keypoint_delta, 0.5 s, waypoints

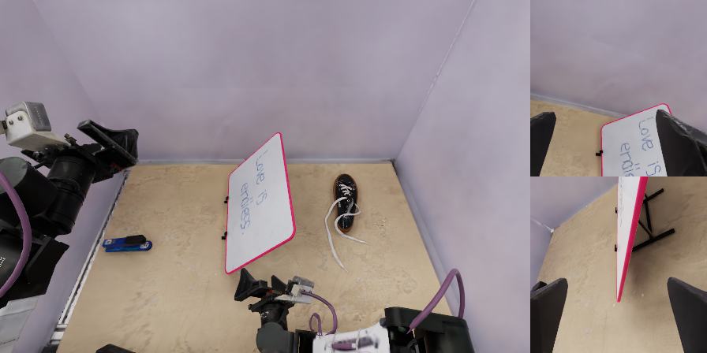R -19 703 265, -8 5 100, 80 61 3, 89. L -294 353 392, -2 -8 100, 93 -38 -2, 89. Camera 876, -1 76 65, 100 1 0

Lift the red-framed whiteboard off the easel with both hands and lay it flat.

R486511499510490501500503499 L500500500
